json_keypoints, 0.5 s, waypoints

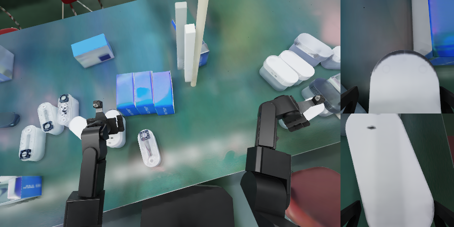R 504 -417 81, 7 -65 -76, -96 -24 13, 81. L 472 350 83, 57 9 -82, 14 -99 -1, 91. Camera 267 41 763, 33 7 -94, 4 -100 -6
{"right": {"points": [496.5, -339.2, 172.0, 553.1, -405.2, 75.0, 455.7, -429.7, 87.7]}, "left": {"points": [403.9, 339.7, 180.9, 479.9, 295.4, 82.4, 464.5, 404.9, 83.3]}}

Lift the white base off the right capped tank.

{"right": {"points": [495.8, -338.2, 169.9, 552.6, -403.6, 72.5, 454.8, -428.8, 85.7]}, "left": {"points": [405.8, 336.0, 178.6, 482.1, 290.8, 80.8, 467.0, 400.0, 80.6]}}
